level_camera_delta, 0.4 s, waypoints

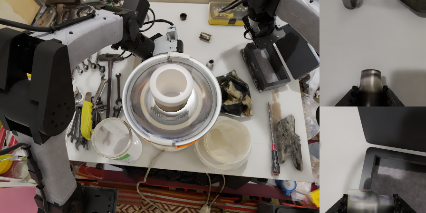R 282 514 389, 42 86 27, 39 10 -92, 36. L 9 552 325, 66 75 -6, -9 -1 -100, 22. Camera 600, -4 94 33, 100 4 0

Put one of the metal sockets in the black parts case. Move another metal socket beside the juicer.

R525505490502519490494 L500500500500500500494
